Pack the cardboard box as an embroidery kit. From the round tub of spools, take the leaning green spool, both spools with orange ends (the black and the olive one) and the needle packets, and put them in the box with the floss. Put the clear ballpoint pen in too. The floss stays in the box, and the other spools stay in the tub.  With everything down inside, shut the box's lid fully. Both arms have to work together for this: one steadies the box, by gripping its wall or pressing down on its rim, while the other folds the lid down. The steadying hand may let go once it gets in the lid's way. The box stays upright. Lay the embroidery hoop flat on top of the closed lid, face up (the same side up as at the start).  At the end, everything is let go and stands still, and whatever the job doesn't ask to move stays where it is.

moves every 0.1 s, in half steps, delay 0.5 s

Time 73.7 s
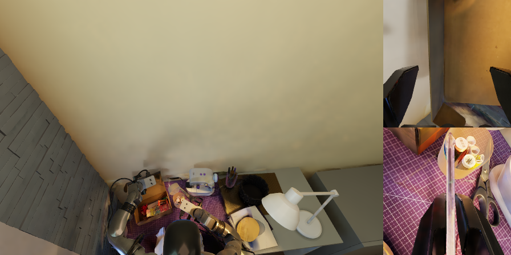C546 R485762347450574546547479585008e538738306 L424742377494578562533560427072e421702304

R464500502504492498492
R466500502504492496492
R470500502504492496492
R472502503504492496492
R468502504504494498492
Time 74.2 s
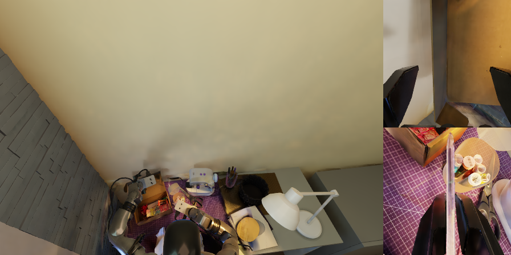C546 R478761347449573545542475587008e534737309 L424741378493578562532561427072e422702305

R464502504504492498492
R464502506504494498492e477484515
R466502506504494496492
R462504500502492498492
R462504500502492498492
